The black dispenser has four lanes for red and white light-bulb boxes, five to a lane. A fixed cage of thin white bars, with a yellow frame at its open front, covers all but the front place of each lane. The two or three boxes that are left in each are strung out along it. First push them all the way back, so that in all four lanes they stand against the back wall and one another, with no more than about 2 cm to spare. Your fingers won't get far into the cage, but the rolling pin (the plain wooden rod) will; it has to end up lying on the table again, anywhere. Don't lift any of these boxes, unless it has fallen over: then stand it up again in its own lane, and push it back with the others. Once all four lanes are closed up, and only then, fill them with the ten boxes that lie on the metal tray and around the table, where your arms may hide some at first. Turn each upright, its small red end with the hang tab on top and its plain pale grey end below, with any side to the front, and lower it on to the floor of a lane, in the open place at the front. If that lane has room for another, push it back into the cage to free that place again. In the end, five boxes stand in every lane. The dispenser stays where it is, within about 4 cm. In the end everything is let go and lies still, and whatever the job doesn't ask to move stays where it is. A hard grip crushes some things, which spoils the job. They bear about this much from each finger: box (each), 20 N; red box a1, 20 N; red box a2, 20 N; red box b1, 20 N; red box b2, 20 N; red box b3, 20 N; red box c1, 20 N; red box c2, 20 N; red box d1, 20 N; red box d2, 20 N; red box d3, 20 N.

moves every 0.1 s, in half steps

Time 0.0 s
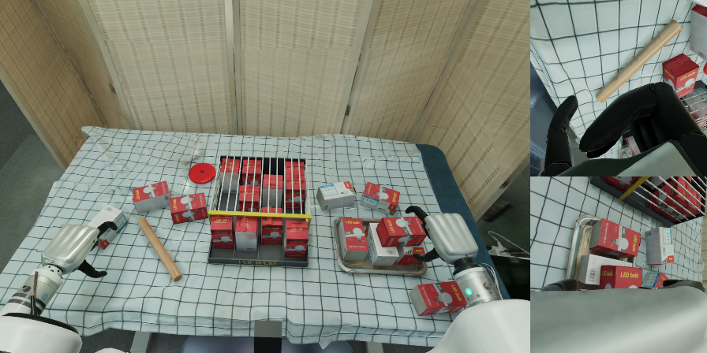C549 R596658349455578543487447584096e625592271 L412668340542586529505466594095e389586271

L517512506499512510491
L537522511498524518491
L551528513495530520488
L549530513495530520492
L545526512496528518488
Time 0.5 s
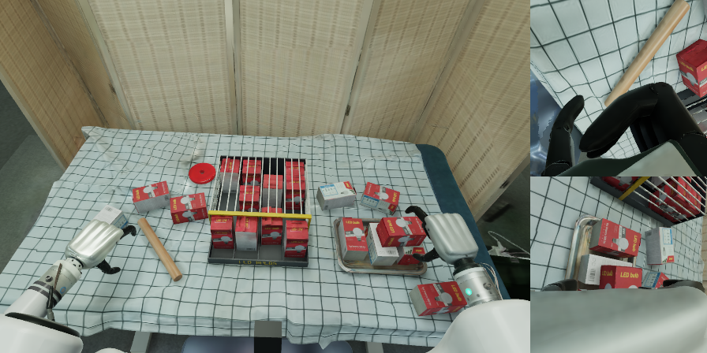C549 R596658349455578543487447584096e625592271 L419673342534592520526470592080e390586276

L537522511496524516492
L531518508496520514500
L518510504497512508500
L516508502497508504491
L514510504497508506491
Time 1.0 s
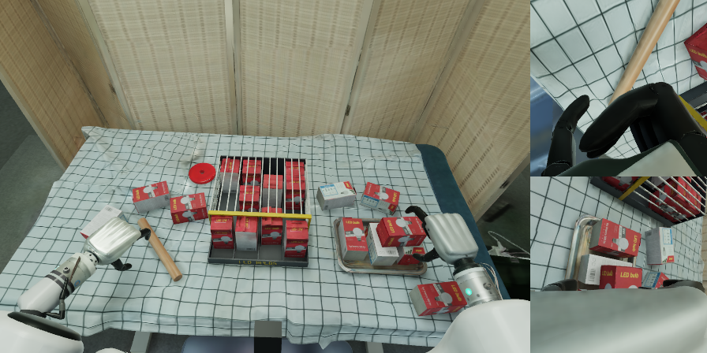C549 R596658349455578543487447584096e625592271 L426677344527596513543476587065e392586282

L516510504497510506500
L516508504499510506500
L514508502499508506500
L514508502497508506500
L514508502497508504500
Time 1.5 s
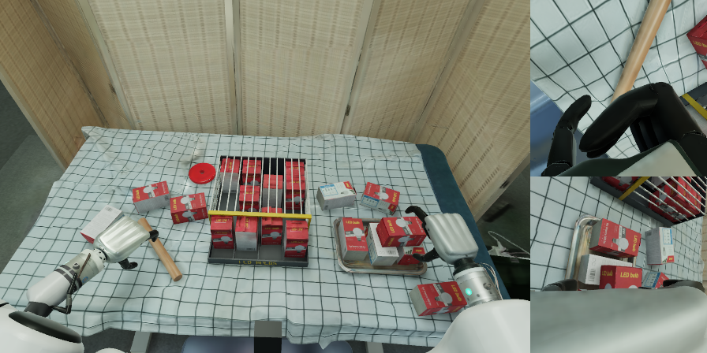C549 R596658349455578543487447584096e625592271 L429679345523597510550480584063e393585285

L510504503499506504500
L504504501
hold
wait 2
L516516502497512510495
L531532508496526518495
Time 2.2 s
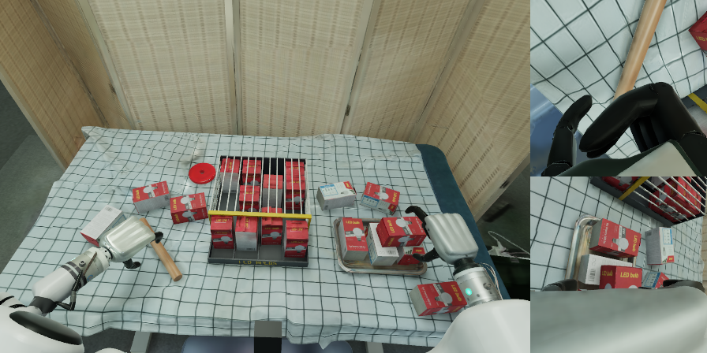C549 R596658349455578543487447584096e625592271 L432681346517598507557484580060e394585289

L541538512495532522493
L539538509493532521495
L529544506493530519500
L520554505495528522500
L510560499496516512500
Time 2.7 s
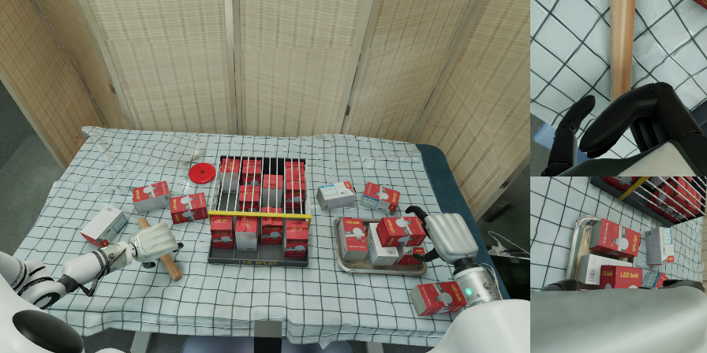C549 R596658349455578543487447584096e625592271 L439693348501600500577499564054e400588298

L506558499
L500544498
L503530496
L502512498500500500460
L503504496500500500460
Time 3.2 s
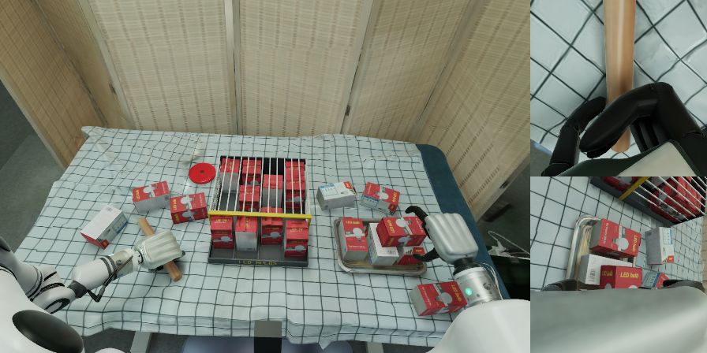C549 R596658349455578543487447584096e625592271 L439701348500600500578500563026e403596299

L502500500500498500474
L500500502500498500480
L500500500500500500480
L498500500500500500480
L503472490
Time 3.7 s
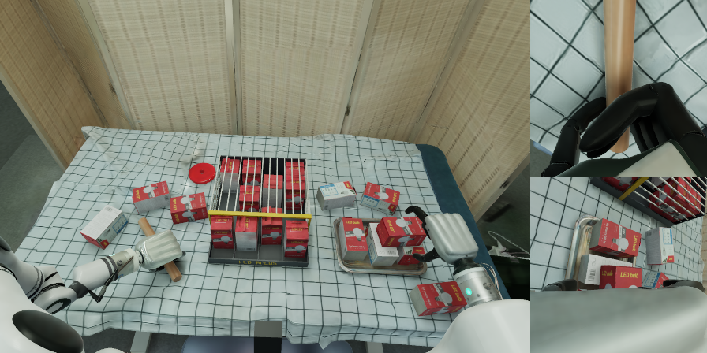C549 R596658349455578543487447584096e625592271 L440701348500600500578501563025e403595299

L508444483500502500490
L517452466498506502490
L525474451497510504490
L535486436498512502490
L518492460498506502490
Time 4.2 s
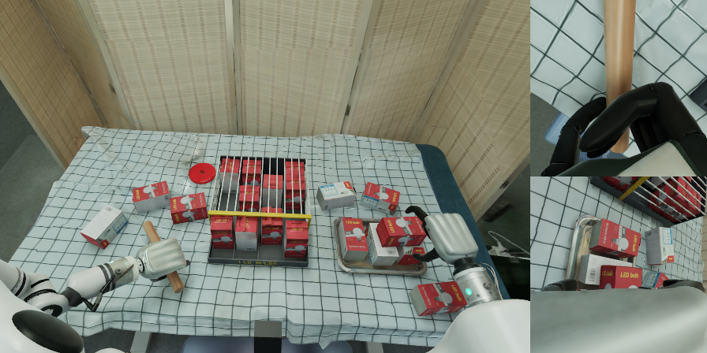C549 R596658349455578543487447584096e625592271 L446692337498600499582502557025e399586297

L521494463498506502490
L531492454499510504490
L543492439496512501490
L521496463496506499490
L525498465498506500490
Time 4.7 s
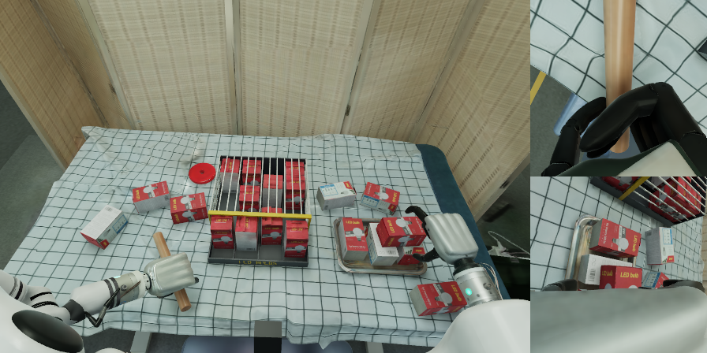C549 R596658349455578543487447584096e625592271 L453691326496600498586505550025e398585296

L537496455498512502490
L550496442496514499490
L529500466498508500490
L533500464496508499490
L544500458496512499490
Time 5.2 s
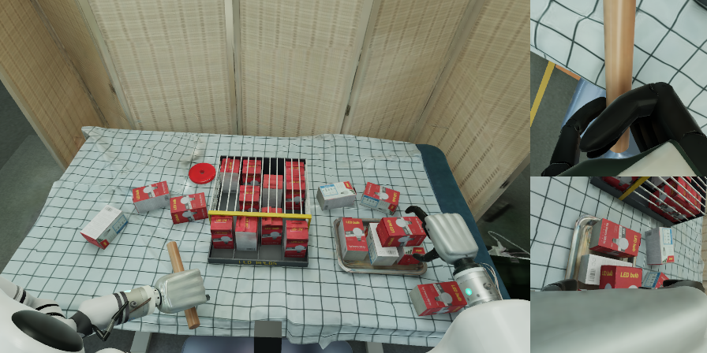C549 R596658349455578543487447584096e625592271 L461691317495600497590506543025e398586295

L558500445494514497490
L533500468498510500490
L537500469496510497490
L549502464496514497490
L565500455495518495490
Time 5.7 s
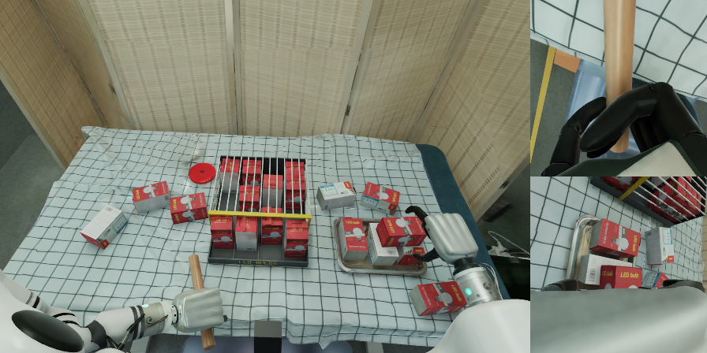C549 R596658349455578543487447584096e625592271 L472691307496600494595506532025e399590296

L540500473498510498490
L543500478498510498490
L556502474497514495490
L571500468497518494490
L543500480498512498490
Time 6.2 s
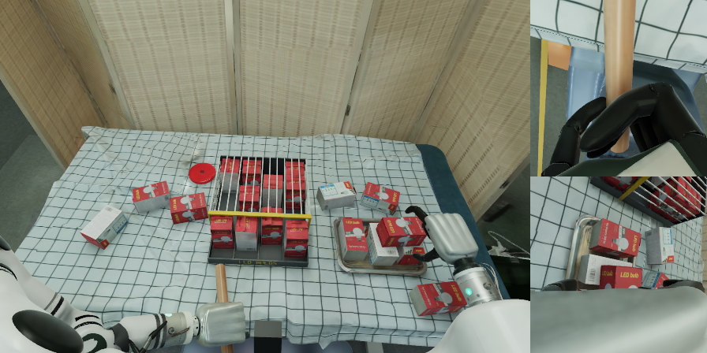C549 R596658349455578543487447584096e625592271 L486691299498600493598504519025e404597299

L547498484496510497490
L562500486498514498490
L577498482499516496490
L548498487499510496490
L547500494499508496490
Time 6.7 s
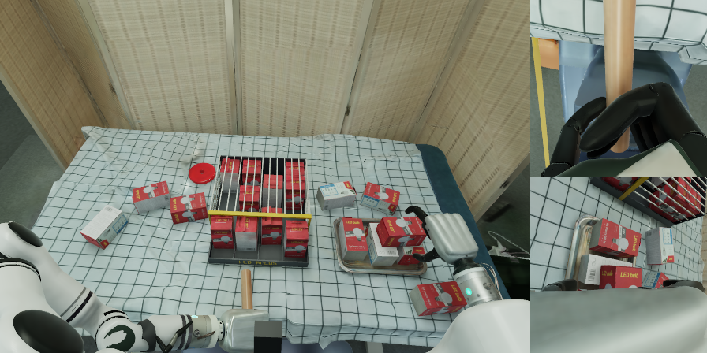C549 R596658349455578543487447584096e625592271 L500692296499600492600502509025e411602304

L562504503502510498490
L579498501503512496490
L549498497498508498490
L546500504502506498490
L561502513504506501490
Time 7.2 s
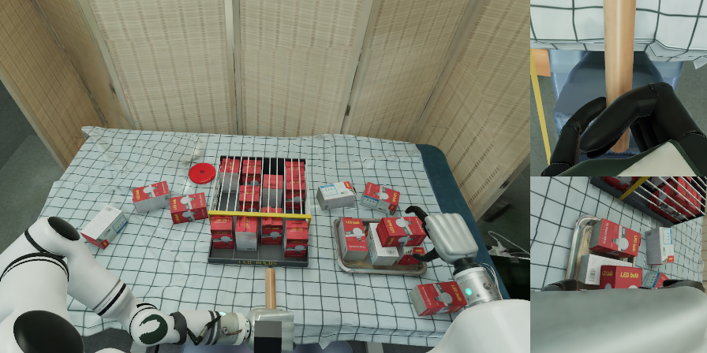C549 R596658349455578543487447584096e625592271 L514692297499600494600501502025e421606310

L571498514504506499490
L549498509
L537500509502504498490
L537500513504504499490
L535498513
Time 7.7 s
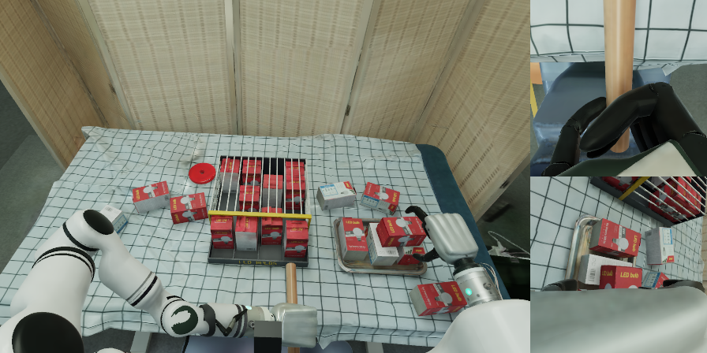C549 R596658349455578543487447584096e625592271 L525692300500600497600500499025e432608314

L529498508
L523498507504502501490
L520498505
L518498504
L515500506
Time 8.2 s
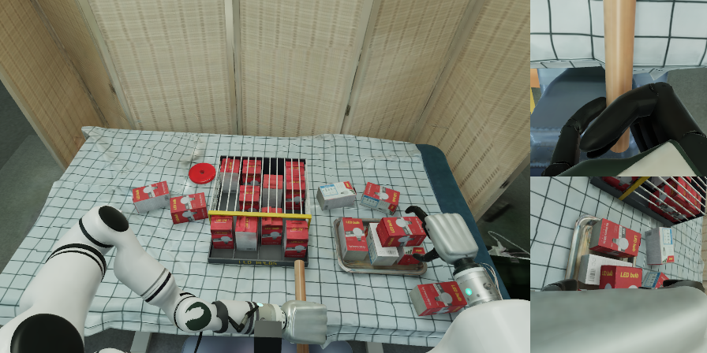C549 R596658349455578543487447584096e625592271 L530692302500600499600500498025e438608316

L516500504
L516498502502502500490
L512498502
L506498501
hold
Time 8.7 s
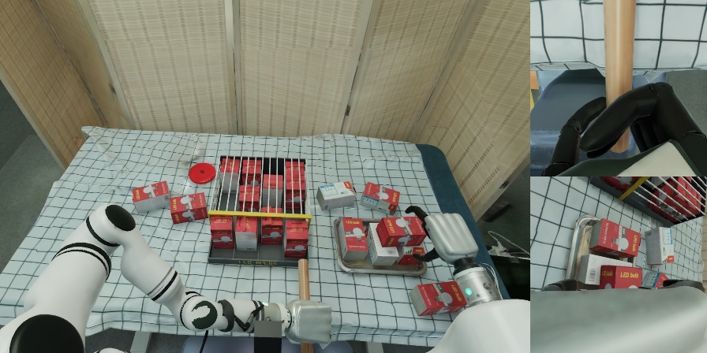C549 R596658349455578543487447584096e625592271 L532692303499600500600501497025e440608317

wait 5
L502504529
L504508557
L501506579
L500502575
L497500550
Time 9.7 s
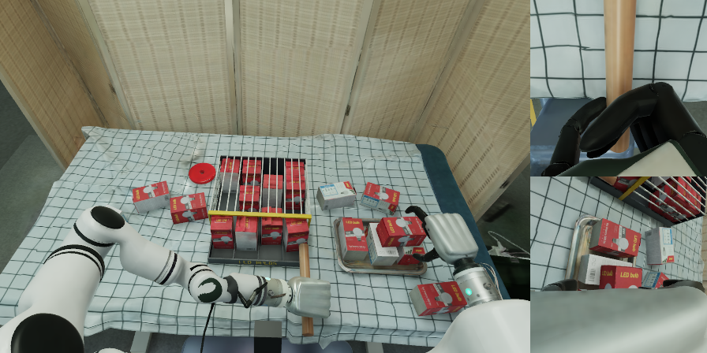C549 R596658349455578543487447584096e625592271 L533693317500600499600500498025e437608316

L497500552
L500502561
L496502558
L500498557510508499490e552440544
L501500565506504499490
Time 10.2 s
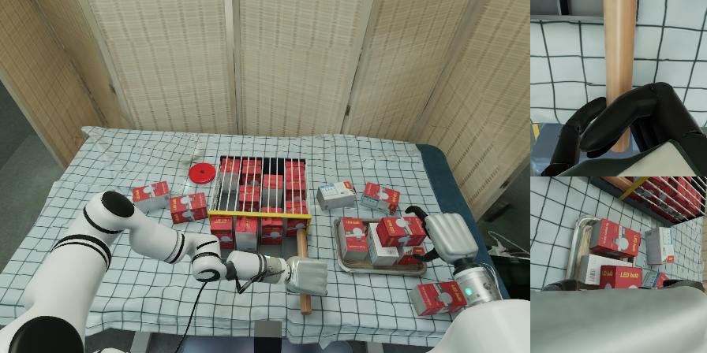C549 R596658349455578543487447584096e625592271 L533693330500600497600500499025e441603320

L501498565508504501490
L502498547506504501490
L499498492
L499498447
L499500419
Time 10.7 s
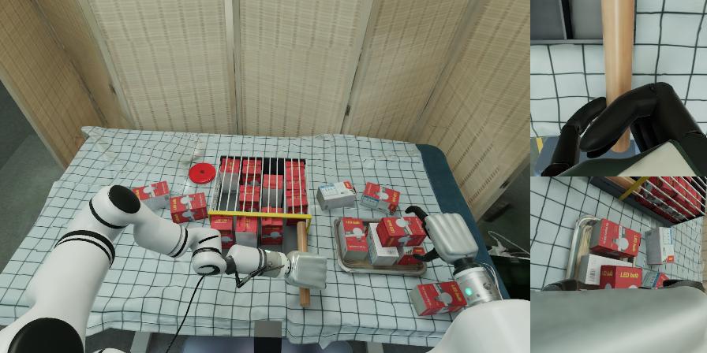C549 R596658349455578543487447584096e625592271 L533693330499600503600501496025e442602320

L501500452494498499490
L499502451492496499490
L498500443
L498502415490496499490
L499500447492494499490e521476523
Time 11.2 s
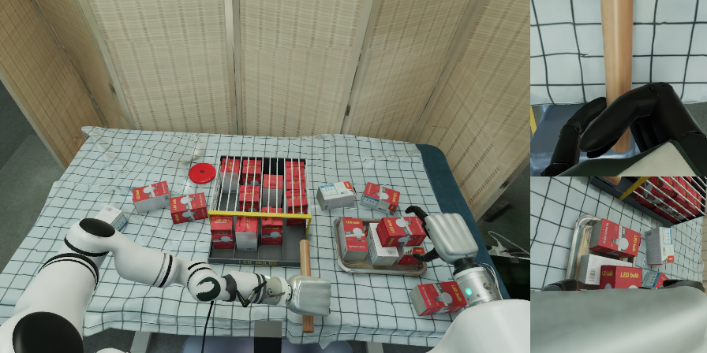C549 R596658349455578543487447584096e625592271 L534693317502600502600499495025e433612312

L482506455495494503490e522470527
L475504444
L477502432
L456502466
L435502489
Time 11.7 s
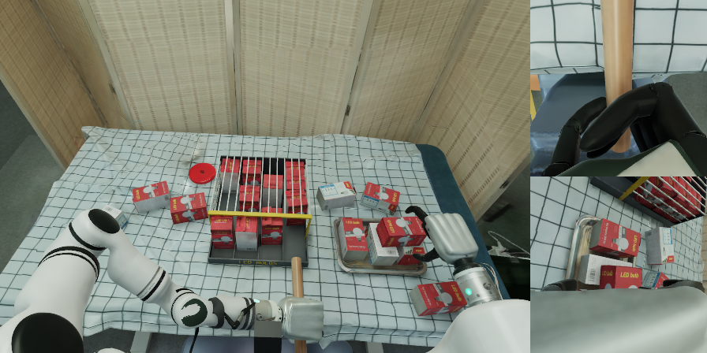C549 R596658349455578543487447584096e625592271 L528693304501600499600499497025e434608315

L423502503
L444502528
L462502557
L478500557506502501490
L490502555508504503490
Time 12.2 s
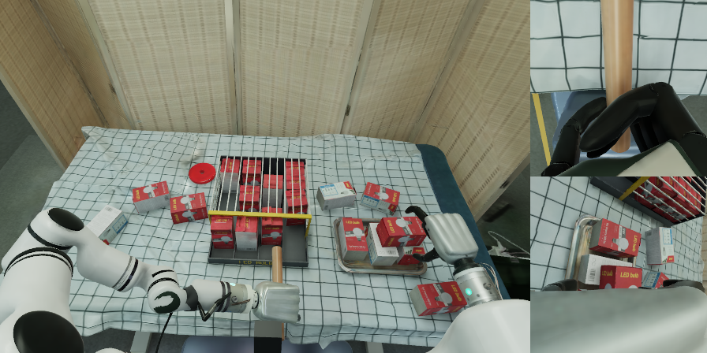C549 R596658349455578543487447584096e625592271 L516693313500600498600500498025e423604312

L499500563
L502498561
L502498559506504499490
L501500565
L500498561506502501490
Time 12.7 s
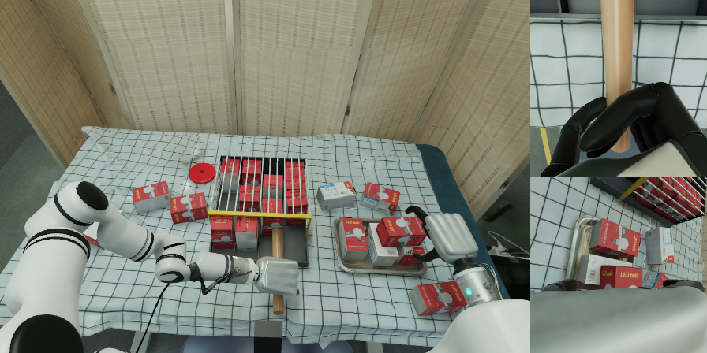C549 R596658349455578543487447584096e625592271 L516693329500600499600500499025e433596320

L500498555
L499500563
L502500557
L505500553
L504502561
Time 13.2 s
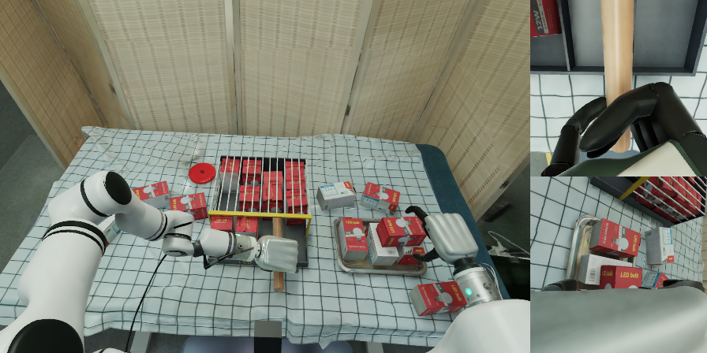C549 R596658349455578543487447584096e625592271 L516693344500600499600500499025e441593323

L501500553
L501500535
L502502533
L501500496
L500500443
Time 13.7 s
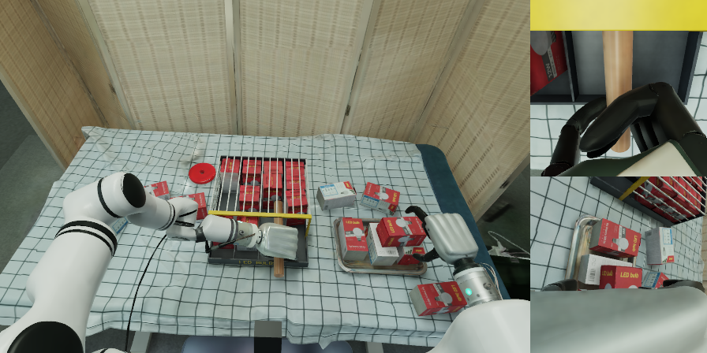C549 R596658349455578543487447584096e625592271 L517693348500600502600500497025e445594323

L496502425
L493500436
L493500434
L493502432
L493502432
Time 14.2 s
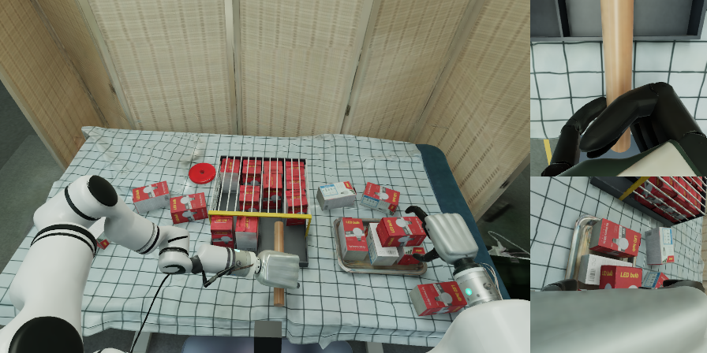C549 R596658349455578543487447584096e625592271 L517693330500600502600500496025e434595321

L494500428
L496500431
L485502433494498499490
L478502428494498499490
L474504438e448530454
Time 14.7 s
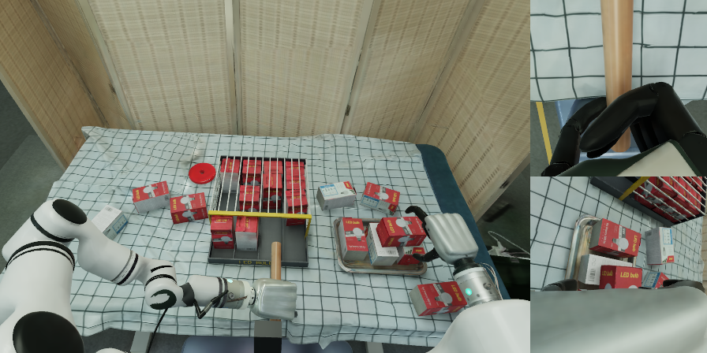C549 R596658349455578543487447584096e625592271 L513693313500600502600500496025e423601314

L456504466496496501490e455502472
L437500489
L429500504
L447500529
L462500557
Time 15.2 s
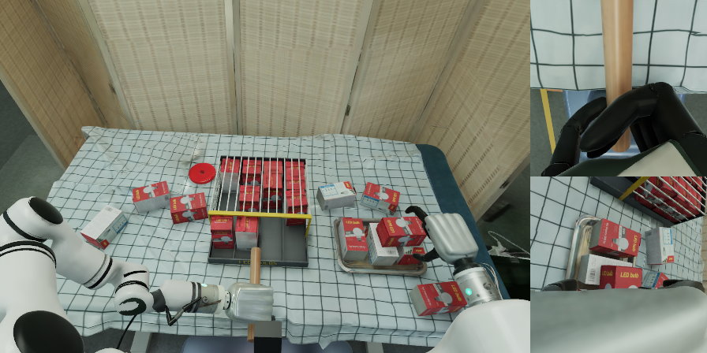C549 R596658349455578543487447584096e625592271 L500693314500600498600500499025e417596312

L479498548
L493500548
L500500559
L502498555
L503498549
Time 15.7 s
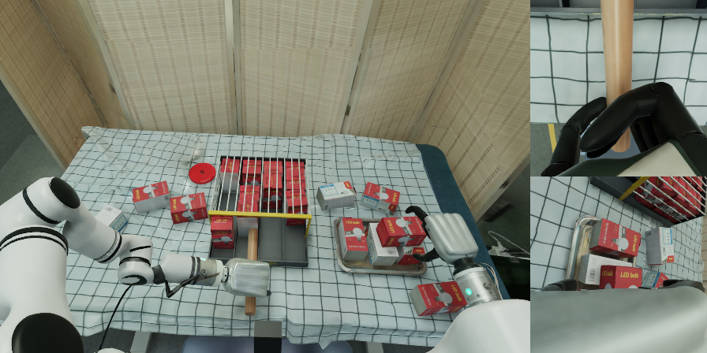C549 R596658349455578543487447584096e625592271 L499693327500600499600500498025e424591318

L502502559
L503500549
L504500533
L502500529
L499500494
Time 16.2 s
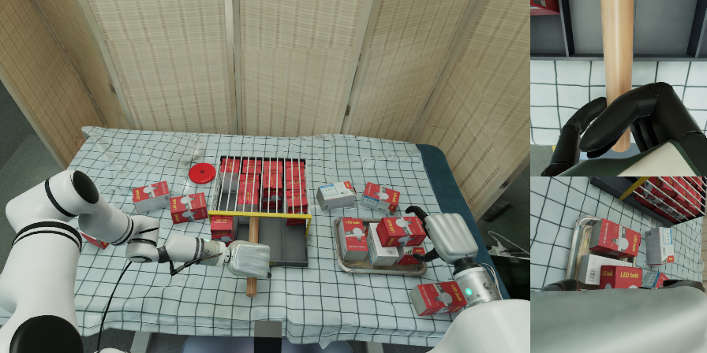C549 R596658349455578543487447584096e625592271 L499693337500600501600500498025e429591320

L500500445
L495502423
L494502430
L494502430
L494500430
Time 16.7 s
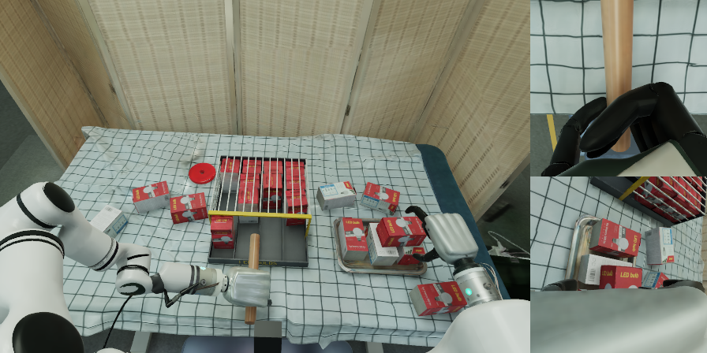C549 R596658349455578543487447584096e625592271 L499693320500600502600500496025e420593315

L483502431
L475502430
L472502438
L454502465
L433502491
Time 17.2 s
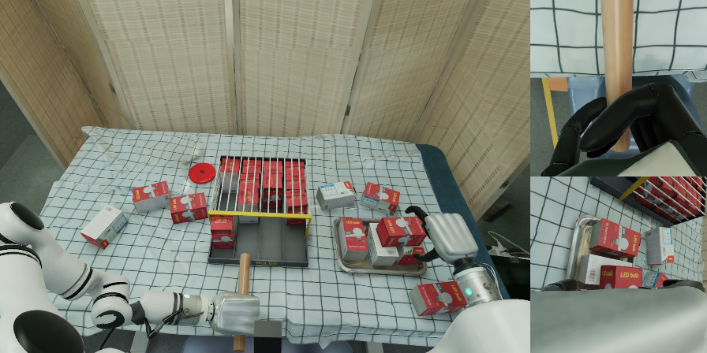C549 R596658349455578543487447584096e625592271 L492693307500600500600500498025e411595308

L425502504
L446500529
L466500556
L485498550
L495498550
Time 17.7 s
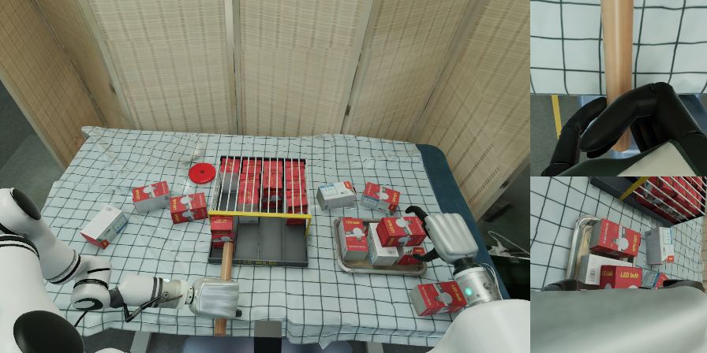C549 R596658349455578543487447584096e625592271 L481693316500600500600500498025e413590311

L500500561
L502498555
L503500549
L502500559
L502498555
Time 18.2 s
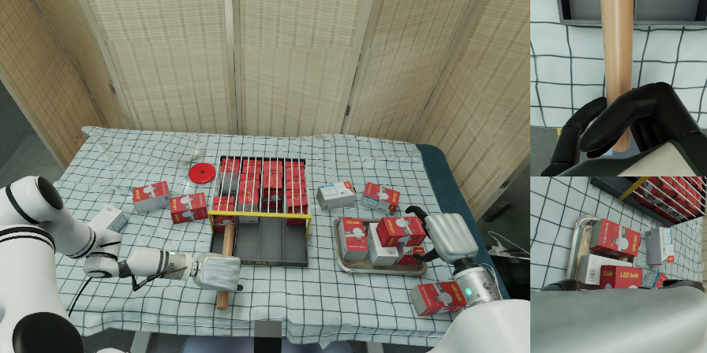C549 R596658349455578543487447584096e625592271 L481693331499600500600501498025e419589316

L505500551
L502502557
L503500553
L504500541
L503502535
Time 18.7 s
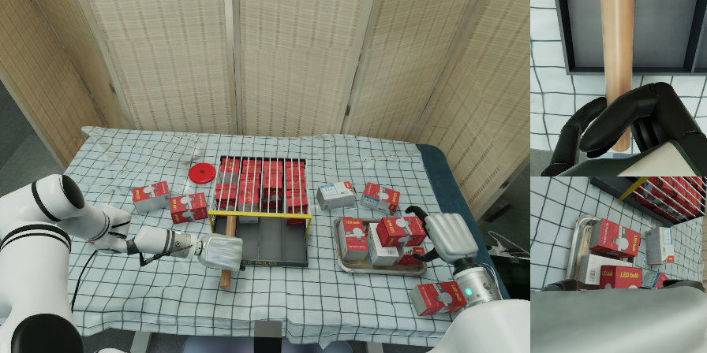C549 R596658349455578543487447584096e625592271 L482693344500600500600500498025e425591318

L501500536
L502500527
L501500520
L502502516
L500502512
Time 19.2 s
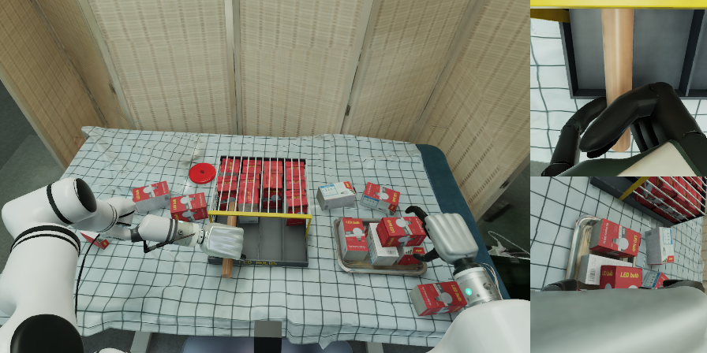C549 R596658349455578543487447584096e625592271 L482693350500600500600500498025e428593319

L501500510
L500500512
L500502512
L501502510
L499502504
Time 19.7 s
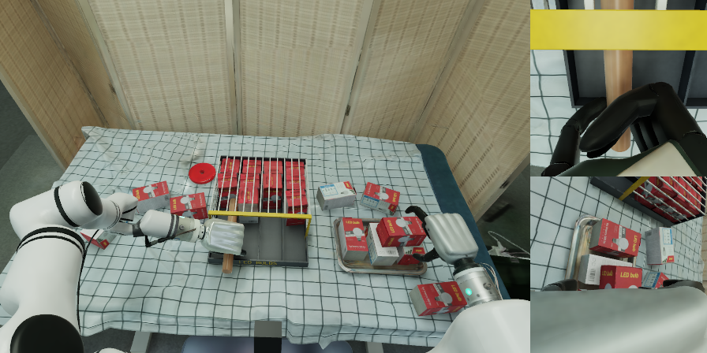C549 R596658349455578543487447584096e625592271 L482693353500600500600500498025e429594319

hold
hold
hold
L498500467
L498500439
L494500428
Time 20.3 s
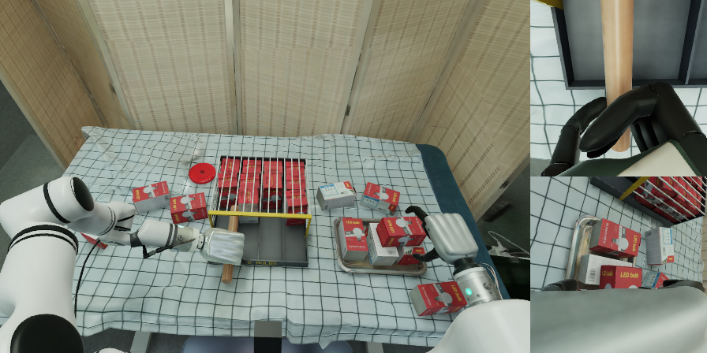C549 R596658349455578543487447584096e625592271 L483693345500600501600500496025e427592319

L493500463
L494500459
L496498445
L494500426
L493500461
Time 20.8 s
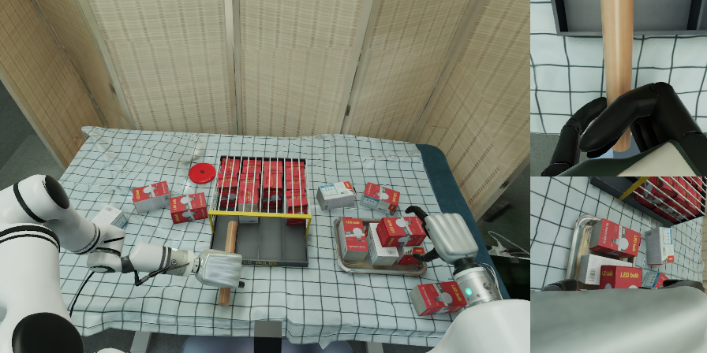C549 R596658349455578543487447584096e625592271 L482693331500600500600500496025e419589316

L494500459496496499490
L496498445500494498490
L496500431498494500490
L485494460498478500490
L480488487500464498490
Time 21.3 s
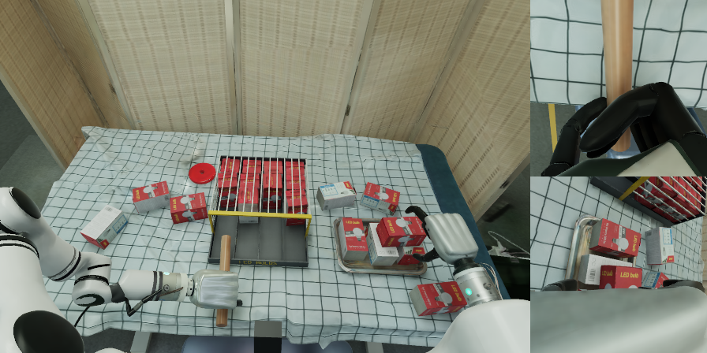C549 R596658349455578543487447584096e625592271 L481692320501600502600499506025e411590309

L470492516498458500490
L465494533498460502490
L468506542499460504490
L475516535498462502490
L488514516496474499490
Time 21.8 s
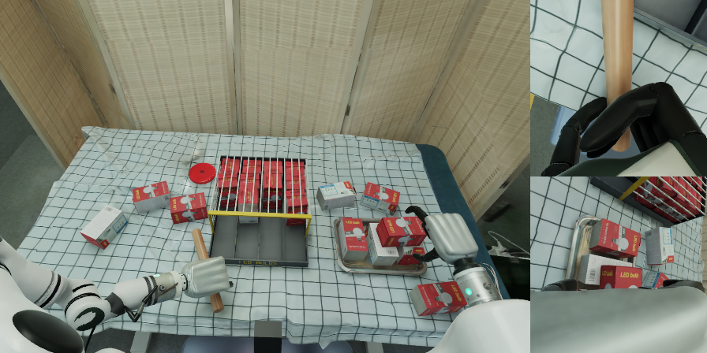C549 R596658349455578543487447584096e625592271 L474693327499600502592500538025e402594299

L497518506496484499490
L502524500496488497490
L500526500498490498490
L500520502498490500490
L500512502498492500490
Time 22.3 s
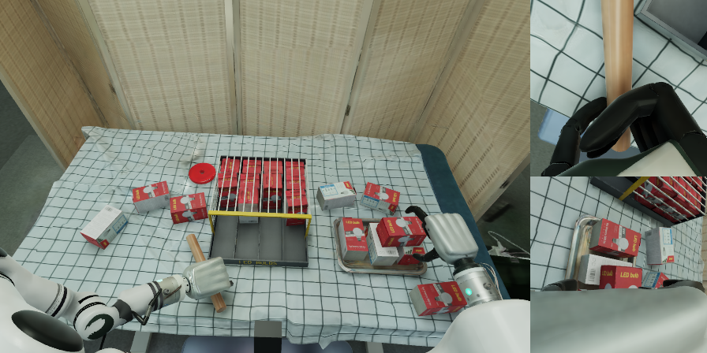C549 R596658349455578543487447584096e625592271 L474698328500600500588500547025e402599296

L500512500
L498514498
L500514498
L500514498
L500510498
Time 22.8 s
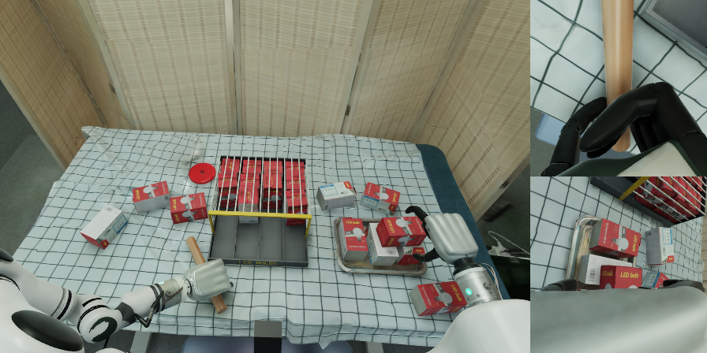C549 R596658349455578543487447584096e625592271 L474701328500600499588501548025e403602295

L500504498
hold
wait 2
L498502498500500500519
L500502498500500500519
L500500498500500500516
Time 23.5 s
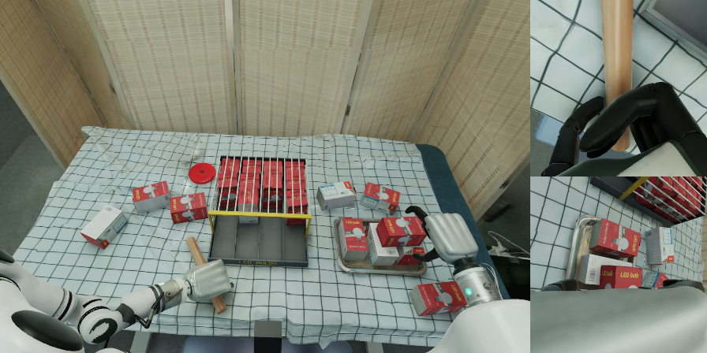C549 R596658349455578543487447584096e625592271 L474701328500600500588500548033e403602295

L500500500500500500505
hold
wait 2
L496468501500498500513
L494436501500496500513
L476438513501480496512
